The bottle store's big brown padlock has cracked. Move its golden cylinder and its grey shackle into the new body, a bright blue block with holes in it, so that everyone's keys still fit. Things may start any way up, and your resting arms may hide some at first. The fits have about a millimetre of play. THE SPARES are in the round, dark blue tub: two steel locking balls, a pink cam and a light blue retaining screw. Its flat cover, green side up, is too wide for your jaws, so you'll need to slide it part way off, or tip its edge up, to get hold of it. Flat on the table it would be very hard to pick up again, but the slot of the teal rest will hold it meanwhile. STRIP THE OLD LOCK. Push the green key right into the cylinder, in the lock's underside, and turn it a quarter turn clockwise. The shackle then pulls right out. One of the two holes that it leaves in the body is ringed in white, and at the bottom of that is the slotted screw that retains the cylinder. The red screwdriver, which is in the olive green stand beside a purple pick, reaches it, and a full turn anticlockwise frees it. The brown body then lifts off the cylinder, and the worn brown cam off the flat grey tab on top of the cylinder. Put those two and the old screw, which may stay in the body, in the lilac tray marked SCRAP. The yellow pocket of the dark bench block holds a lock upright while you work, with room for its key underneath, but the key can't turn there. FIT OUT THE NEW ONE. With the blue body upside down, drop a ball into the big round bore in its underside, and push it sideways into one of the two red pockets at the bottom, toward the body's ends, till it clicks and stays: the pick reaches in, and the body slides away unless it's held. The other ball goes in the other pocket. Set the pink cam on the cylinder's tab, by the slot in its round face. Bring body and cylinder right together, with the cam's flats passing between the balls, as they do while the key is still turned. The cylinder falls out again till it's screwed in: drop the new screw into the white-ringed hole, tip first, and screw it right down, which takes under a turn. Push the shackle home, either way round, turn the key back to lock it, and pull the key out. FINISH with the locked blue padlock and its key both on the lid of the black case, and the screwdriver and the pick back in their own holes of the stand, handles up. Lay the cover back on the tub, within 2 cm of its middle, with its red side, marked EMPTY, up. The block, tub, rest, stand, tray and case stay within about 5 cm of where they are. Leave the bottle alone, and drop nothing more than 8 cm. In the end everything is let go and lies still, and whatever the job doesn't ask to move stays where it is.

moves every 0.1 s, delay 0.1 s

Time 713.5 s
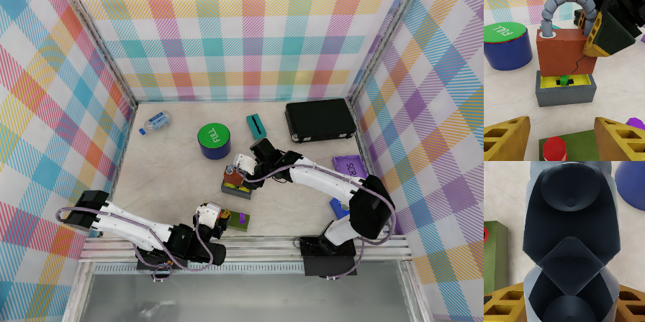C560 R496708351447583517527497596040 L480705323539534586591499459051

R499503502498500497490
R499503502498500497490
R499504502498500497490
R500504501
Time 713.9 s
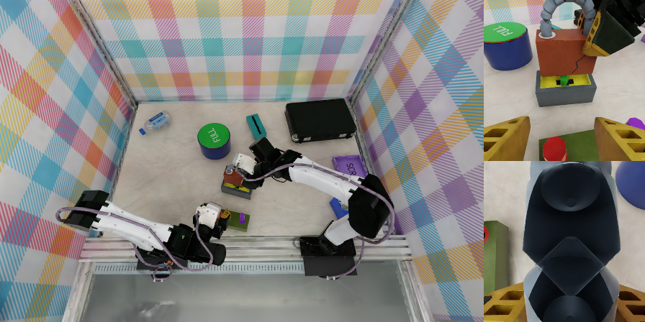C560 R496708351448584516527498596040 L480705323539534586591499459051

R501503500
R502502500
R502502500
R501502500
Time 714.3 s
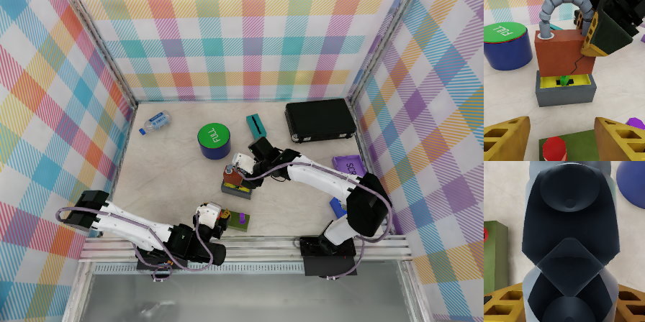C560 R496708351449584516527498596040 L480705323539534586591499459051

R501502500
R501502500
R502502499
R502502499
R501502499
R501502500
R501506500
R501510500
R501515500
R501519500
R501522500
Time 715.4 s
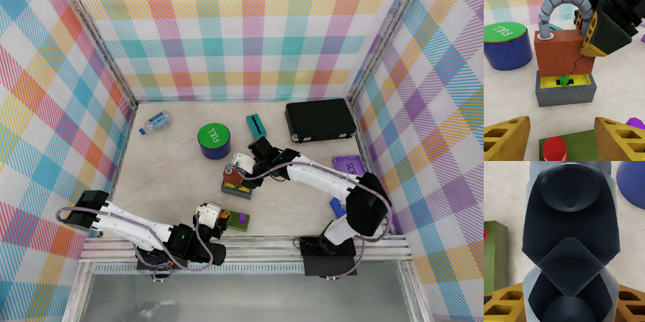C560 R495708352448584516527498596040 L480705323539534586591499459051

R502526500
R502529499
R503532499
R503534499
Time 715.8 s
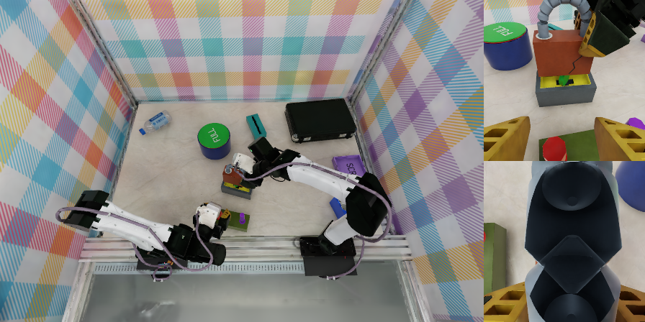C560 R495708352447583517527497596040 L480705323539534586591499459051

R503536499498500498490
R503539499498500497490
R504540497497500496490
R504540497497500496490
